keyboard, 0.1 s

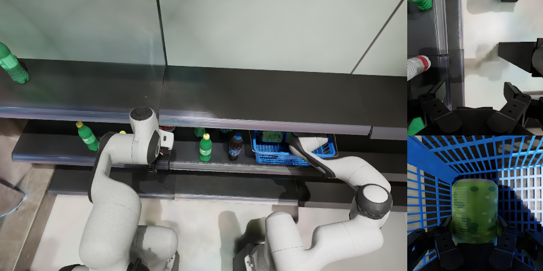R 556 1210 757, 20 95 24, -8 26 -96, 60. L -182 947 469, 0 100 -1, -4 -1 -100, 85. Camera 1250, 2 84 54, 100 -2 0

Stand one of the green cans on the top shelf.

R> d1 r7 s5 i2 l2 x40
